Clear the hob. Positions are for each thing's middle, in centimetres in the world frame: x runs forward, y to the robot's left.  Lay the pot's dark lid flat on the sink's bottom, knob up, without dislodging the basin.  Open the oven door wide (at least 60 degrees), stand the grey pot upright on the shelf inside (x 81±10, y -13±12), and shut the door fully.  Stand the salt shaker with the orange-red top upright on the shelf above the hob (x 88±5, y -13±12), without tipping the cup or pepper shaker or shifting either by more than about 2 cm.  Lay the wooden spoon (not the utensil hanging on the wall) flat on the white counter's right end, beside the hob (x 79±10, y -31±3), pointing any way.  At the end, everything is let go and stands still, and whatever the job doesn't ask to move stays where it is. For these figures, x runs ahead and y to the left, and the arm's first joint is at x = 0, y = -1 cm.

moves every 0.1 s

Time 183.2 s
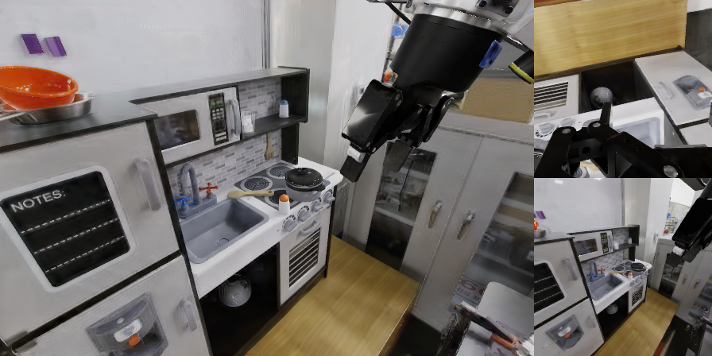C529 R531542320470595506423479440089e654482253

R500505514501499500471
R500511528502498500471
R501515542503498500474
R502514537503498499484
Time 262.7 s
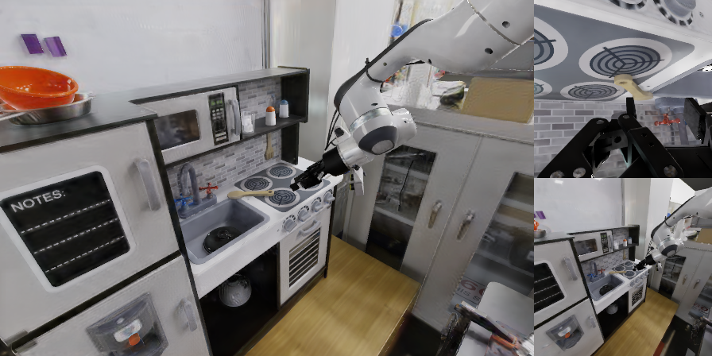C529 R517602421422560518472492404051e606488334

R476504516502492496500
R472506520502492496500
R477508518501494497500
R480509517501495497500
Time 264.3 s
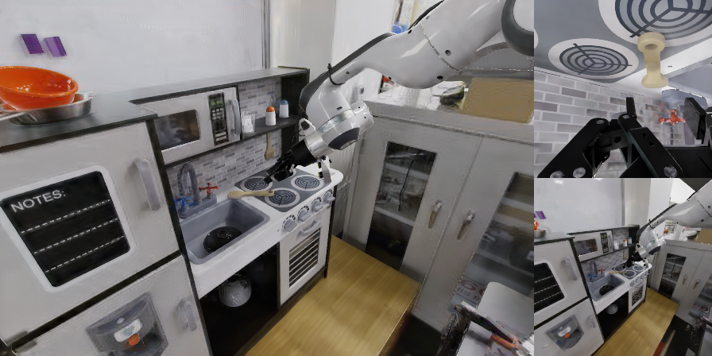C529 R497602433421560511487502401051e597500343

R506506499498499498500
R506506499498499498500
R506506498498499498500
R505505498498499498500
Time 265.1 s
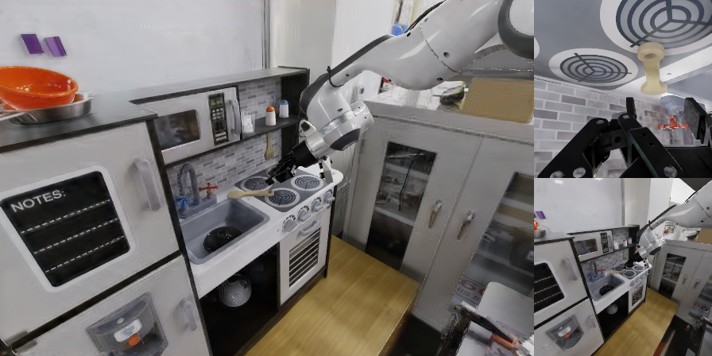C529 R498603433422562510488500401051e597500343

hold
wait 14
R491507500500500500495
R482516500500500500495
R473525501
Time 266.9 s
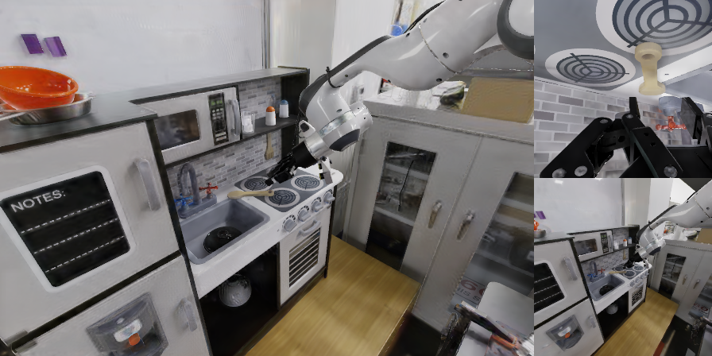C529 R498604432422562509488500401045e597500343

R468530504500499500500
R470530509
R473528513
R477524515
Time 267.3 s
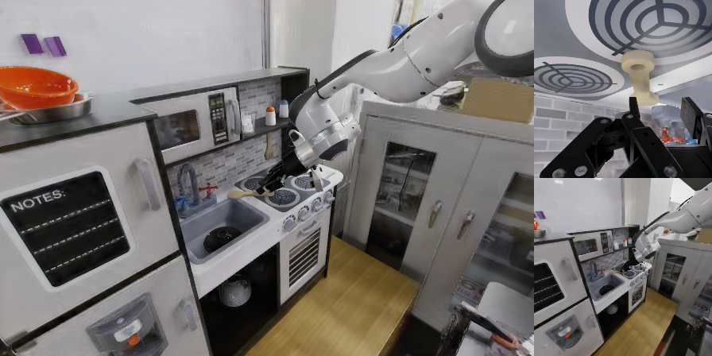C529 R490611430422562506491499400045e592506346

R480521515
R483518514
R485516513
R486515513
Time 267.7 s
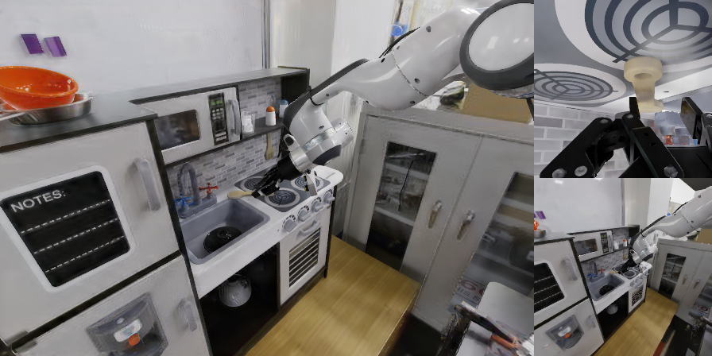C529 R486614430422562506492499400045e590510347

R487515512
R489514512
R492512511
R494510511
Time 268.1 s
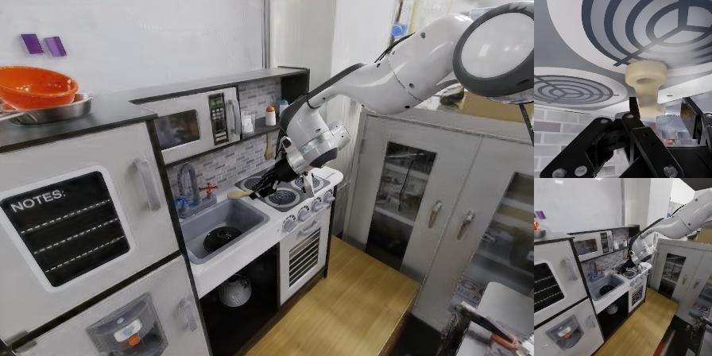C529 R484616431422562506492499400045e589512348

R495508510501502499494
R496507510501502499494
R496507509501502499492
R497507508
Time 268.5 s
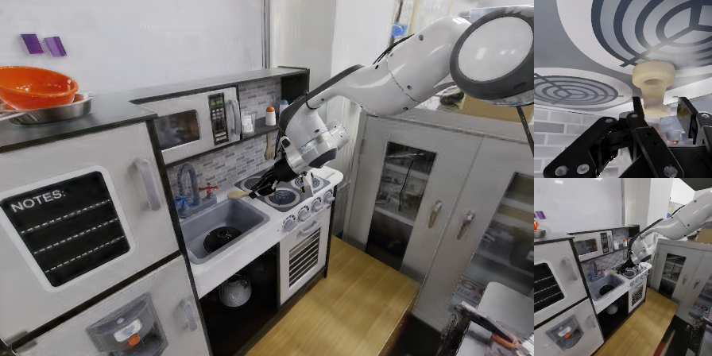C529 R484616432422562507491499400039e588513348

R498505505501501500494
R499503503
R501500502500500500493
hold
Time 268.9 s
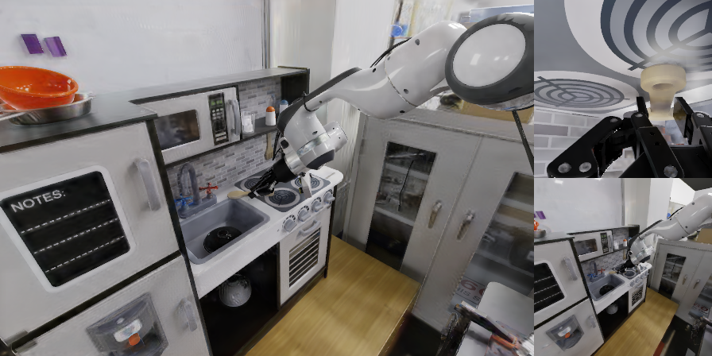C529 R483617434422562508490500401031e587515349

R502501499500500500468
R501501499500500500471
R501501499500500500474
R501501498500500500482
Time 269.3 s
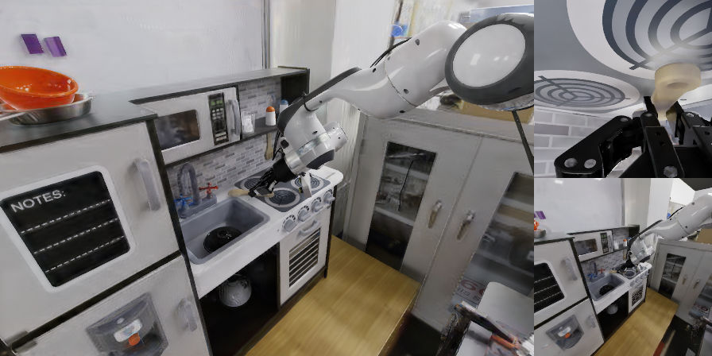C529 R483617434422562508490500401018e587515349

R501501498500500500482
R501501498500500500482
R501501498
R501501498
R501501498
R501501498
R501501498
R501501498
R513489498
R525476499500501500490
R537473506500505500490
R545471512500508500490
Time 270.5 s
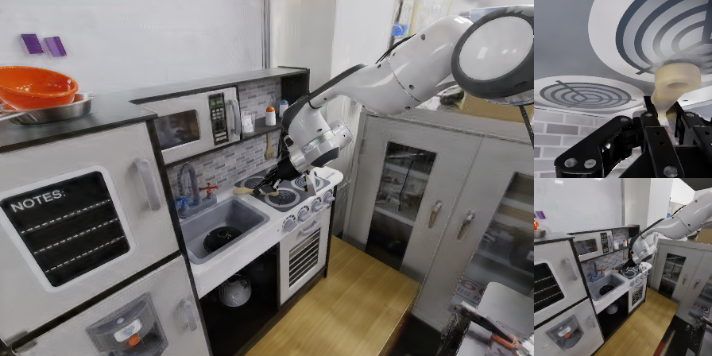C529 R489616436423563510487500401018e590512349

R547471516500510501490
R546475518500511501490
R545479519501512501490
R543482520501512501490
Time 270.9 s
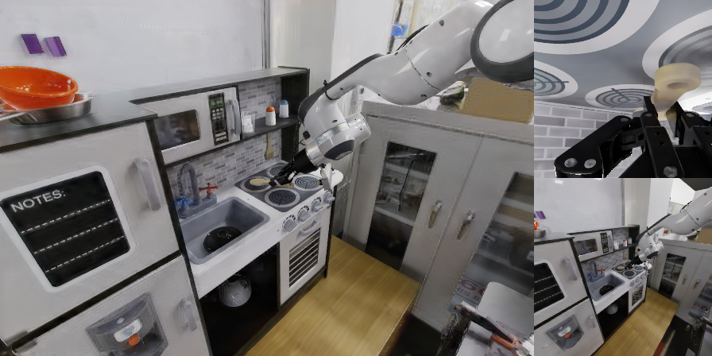C529 R502612443425563520474499404018e595508348

R531484513501509501490
R531484514501509501490
R532483517501510501490
R537483521502512501490
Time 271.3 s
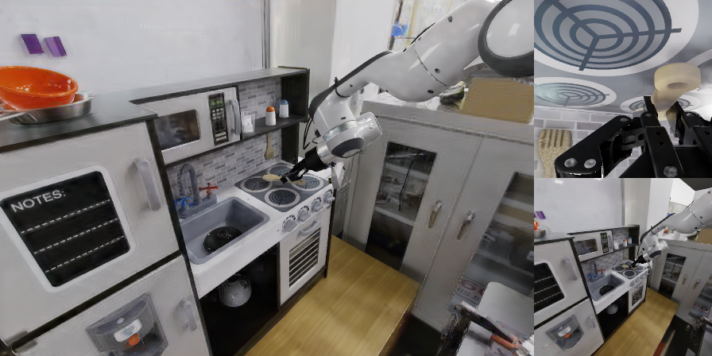C529 R512613449429564529462499407018e598506348

R529482516502509502490
R530482517502509502490
R532482518501510502490
R537482522501511501490
